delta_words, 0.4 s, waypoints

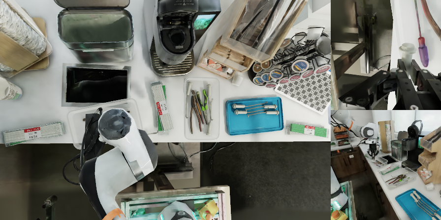R -35 772 -56, 1 99 -16, 0 16 99, 14. Camera 891, 16 98 6, 99 -16 0

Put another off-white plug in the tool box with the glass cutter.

R left 129 down 3 near 8 tipnear 5 tipleft 1 close 14
